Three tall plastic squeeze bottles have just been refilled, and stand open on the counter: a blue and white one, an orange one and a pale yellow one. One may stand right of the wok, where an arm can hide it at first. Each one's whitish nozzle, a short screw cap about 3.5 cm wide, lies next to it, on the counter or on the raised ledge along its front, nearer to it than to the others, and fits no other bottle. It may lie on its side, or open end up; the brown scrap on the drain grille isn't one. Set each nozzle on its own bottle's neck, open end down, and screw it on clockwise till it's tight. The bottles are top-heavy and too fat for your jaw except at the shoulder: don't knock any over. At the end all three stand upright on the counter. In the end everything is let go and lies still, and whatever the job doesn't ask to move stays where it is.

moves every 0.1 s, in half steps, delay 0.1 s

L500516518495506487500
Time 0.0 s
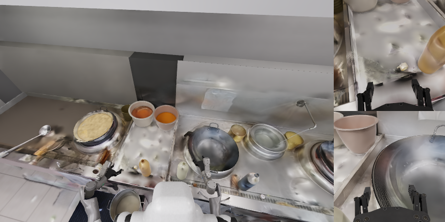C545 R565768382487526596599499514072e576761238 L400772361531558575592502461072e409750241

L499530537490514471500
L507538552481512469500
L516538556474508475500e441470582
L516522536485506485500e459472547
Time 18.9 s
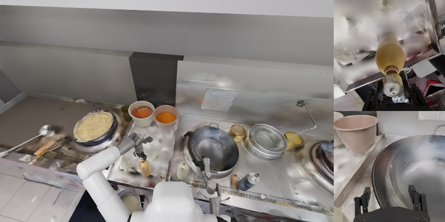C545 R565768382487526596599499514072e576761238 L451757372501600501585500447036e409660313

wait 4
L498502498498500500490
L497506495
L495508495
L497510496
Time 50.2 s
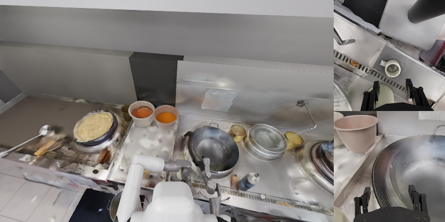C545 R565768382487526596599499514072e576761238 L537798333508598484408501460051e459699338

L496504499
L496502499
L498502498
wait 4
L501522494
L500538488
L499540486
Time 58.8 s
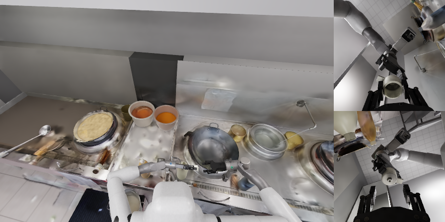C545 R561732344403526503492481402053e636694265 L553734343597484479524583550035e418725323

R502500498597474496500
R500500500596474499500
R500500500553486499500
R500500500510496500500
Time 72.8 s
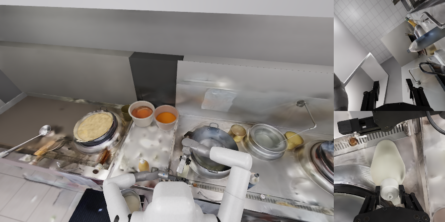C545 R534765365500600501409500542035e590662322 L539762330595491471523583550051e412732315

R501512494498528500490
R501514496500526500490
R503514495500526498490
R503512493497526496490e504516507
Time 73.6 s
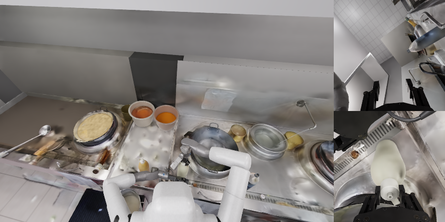C545 R533766365501600501432500573035e590663322 L539762330595491471523583550051e412732315

R500500500500500500490
R500500500500500500490
R502500498
R502498498
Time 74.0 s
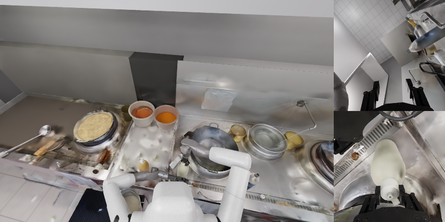C545 R533765365502600502436500577035e590663322 L539762330595491471523583550051e412732315

hold
hold
R501500496498502502490
R502506491495502503490
R502512491496504503490
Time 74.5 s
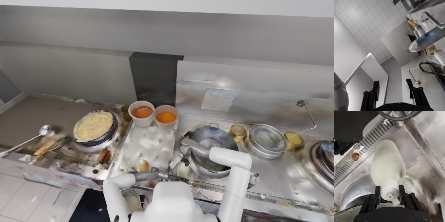C545 R533765365501600501436500577035e590663322 L539762330595491471523583550051e412732315

R502516491500504500490
R502520489500504498490
R504520491497502495490
R504520491493502493490
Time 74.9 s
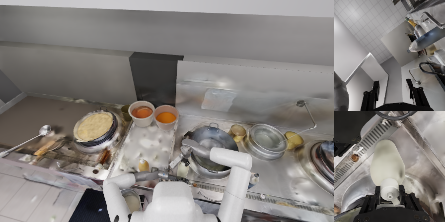C545 R533766365501600502439499579035e590663322 L539762330595491471523583550051e412732315

R504518491493504495490
R506516491498506498490
R506514491502508498490
R506510491504506499490
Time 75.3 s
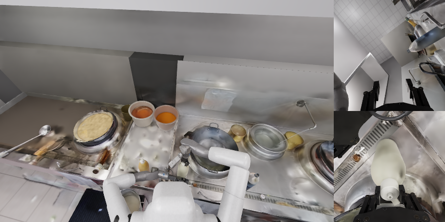C545 R533766365503600501442500581035e589663323 L539762330595491471523583550051e412732315

R506508491500504500490
R506508491495502497490
R506510491493504493490
R507516493497504495490
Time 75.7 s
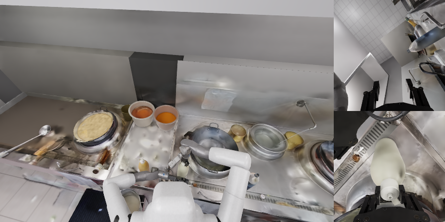C545 R533766365504600502444500583035e589663322 L539762330595491471523583550051e412732315

R507522493502504500490
R507520493
R507514493
R508528490e505510503
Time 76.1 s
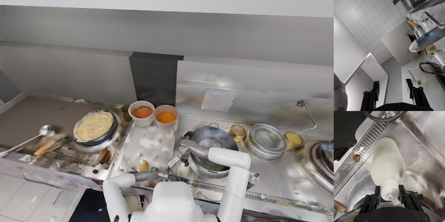C545 R533766365504600503445499584035e589663322 L539762330595491471523583550051e412732315

R507526493
R500500500500500500490
R500500500
R502504498
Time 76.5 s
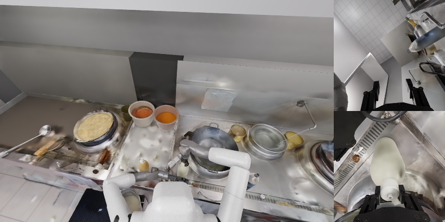C545 R533766365504600504445499584035e589663322 L539762330595491471523583550051e412732315

R502502498
R502500498
R502500498
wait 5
R502500500500500500525
R502500500500500500525
R502500500500500500521
R498498502500500500505
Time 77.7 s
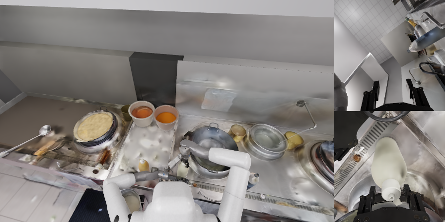C545 R533766364504600504445499584056e589662322 L539762330595491471523583550051e412732315

hold
hold
hold
R498472500
R498444498
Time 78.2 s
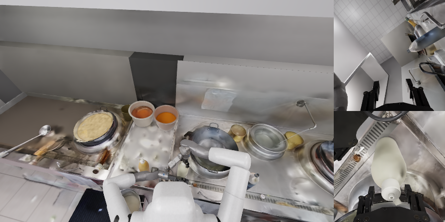C545 R533765364504600503445500584058e590662322 L539762330595491471523583550051e412732315

R505442495501508514500
R514454489498518529500
R532472479497522533500
R541480471497520533500
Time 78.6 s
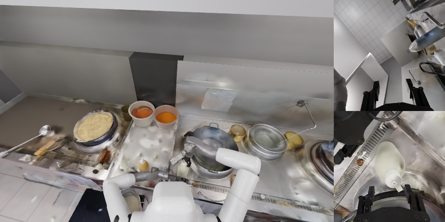C545 R535755362491600502453494588058e599661315 L539762330595491471523583550051e412732315

R551490461496522531488
R557496460496522529488
R536498474495514517492
R536500476497514517500
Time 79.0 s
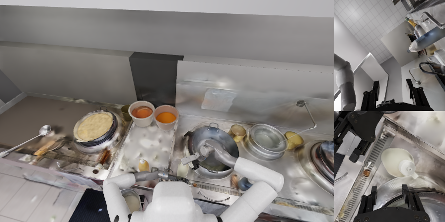C545 R545753355471596502468488594047e619667300 L539762330595491471523583550051e412732315

R550502467497516523500
R547504472496516519500
R546504474497516515500e544560426
R555504468497518517500e543572411
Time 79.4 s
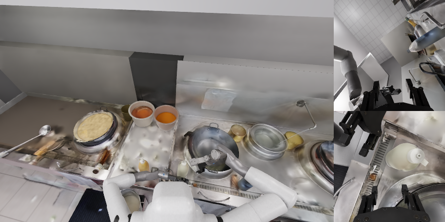C545 R554754349458591504480487597047e630677284 L539762330595491471523583550051e412732315

R555506468496520519500
R555506470495518517500
R561506471495518515500
R566506474495520513500
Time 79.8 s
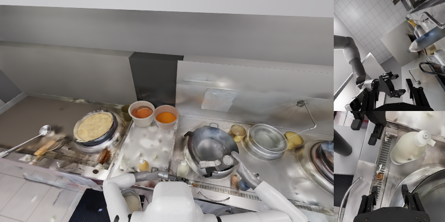C545 R566755342448585507495489599047e635689268 L539762330595491471523583550051e412732315

R542504485498514509500
R542502487497514507500
R558504482495518505500
R570504483495522507500
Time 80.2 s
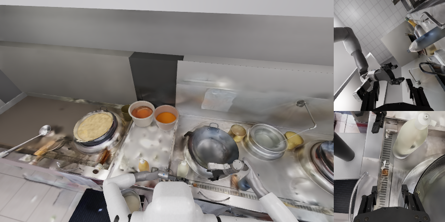C545 R575756339445583510504492600047e635696257 L539762330595491471523583550051e412732315

R547502488497514505500
R547504490494514501500e496496472
R561504487492518500500e496490470
R574510481490522500500
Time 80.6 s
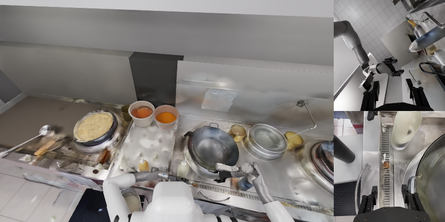C545 R586756337444582513516495599047e634700249 L539762330595491471523583550051e412732315

R550508486494514501500
R549504490491514498500
R563504487489518496500e500472488
R572506483487522495500
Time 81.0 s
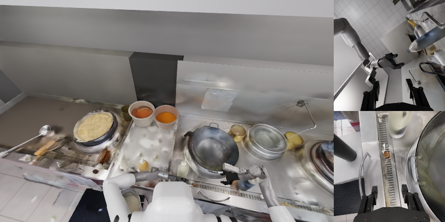C545 R598757334446583515528501596047e633699245 L539762330595491471523583550051e412732315

R546508486489514496500
R544506487489514496500
R560506484484520493500
R562508483484520493500
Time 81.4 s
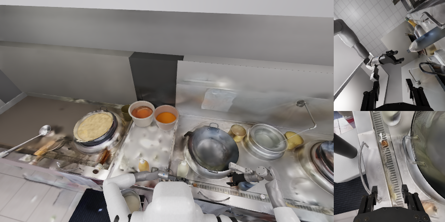C545 R609758331450586515540507592047e633693243 L539762330595491471523583550051e412732315

R563508479482520493500
R568508476478524492500
R553508479482518491500
R552508477482518491500
